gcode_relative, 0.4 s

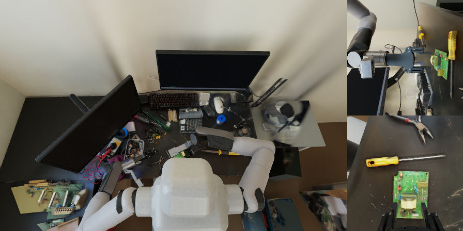R 266 -15 43, -9 25 -96, 93 36 0, 43. L 267 158 114, 42 -91 0, 0 0 -100, 25. Camera 13 50 1192, 41 0 -91, -2 -100 -1

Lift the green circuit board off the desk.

T1 G91 G1 X-0.7 Y2.9 Z-10.6 A0.0 B0.0 C0.0 S42.3
T2 G91 G1 X0.0 Y0.0 Z0.0 A0.0 B0.0 C0.0 S24.4
